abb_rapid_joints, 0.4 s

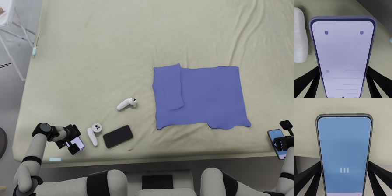R joints 26 71 43 -89 1 51 -76, 264 -657 47, 16 2 -99, 13 -99 0, 77. L joints -34 87 -45 -91 -47 -51 -38, 332 458 72, 2 0 -100, -58 81 -1, 77. Camera 46 46 1167, 42 0 -91, -4 -100 -2
T_ROB_R: MoveAbsJ [26.0,70.8,42.7,-88.7,0.6,50.9,-75.9], vmax, fine, tool0;
T_ROB_R: g_MoveTo 76.9;
T_ROB_L: MoveAbsJ [-33.7,86.7,-45.2,-90.5,-46.5,-50.9,-38.1], vmax, fine, tool0;
T_ROB_L: g_MoveTo 76.8;

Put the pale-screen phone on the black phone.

T_ROB_R: MoveAbsJ [26.8,71.3,43.7,-90.7,0.5,51.7,-76.8], vmax, fine, tool0;
T_ROB_R: g_MoveTo 61.3;
T_ROB_L: MoveAbsJ [-34.5,87.7,-46.1,-92.5,-43.8,-49.8,-40.4], vmax, fine, tool0;
T_ROB_L: g_MoveTo 60.3;
